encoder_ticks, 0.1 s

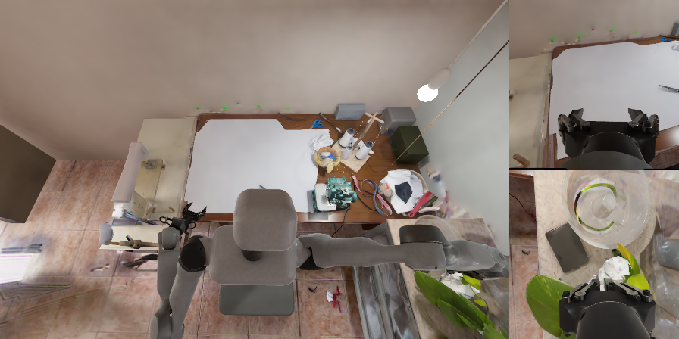R joints -54 -47 -65 75 82 0 -44, -38 -862 320, -5 -29 -96, 5 -96 29, 10. L joints 116 -70 -72 -137 -25 34 33, 298 326 201, 79 -24 -57, -27 -96 2, 89. Camera -121 -28 1427, 47 3 -88, 2 -100 -2
1433,1515,1304,2904,2986,2045,1545,10,3368,1255,1225,494,1768,2431,2420,89

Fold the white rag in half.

1436,1520,1304,2902,2981,2055,1545,0,3368,1255,1225,494,1768,2431,2420,89
